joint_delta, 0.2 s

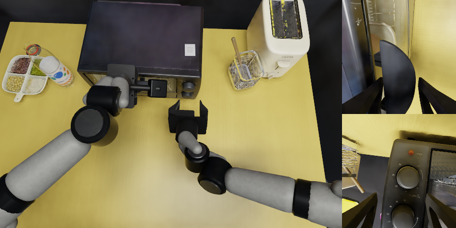R joints -43 25 -91 -92 -113 16 -69, 483 -15 111, 87 -10 -48, 5 99 -12, 60. L joints -24 46 -40 -121 -47 45 -68, 510 155 171, 39 -2 -92, -92 4 -39, 44. Camera 278 27 703, 28 2 -96, 2 -100 -1

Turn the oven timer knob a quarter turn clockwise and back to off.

R429439473505523338369501 L500500500500500500500501
